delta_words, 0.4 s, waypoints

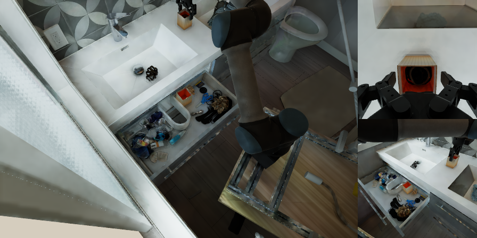R 58 911 1146, 0 100 0, 65 0 -76, 85. Camera 983, 2 89 45, 100 -2 0

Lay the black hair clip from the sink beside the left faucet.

R left 15 up 85 near 23 tipaway 0
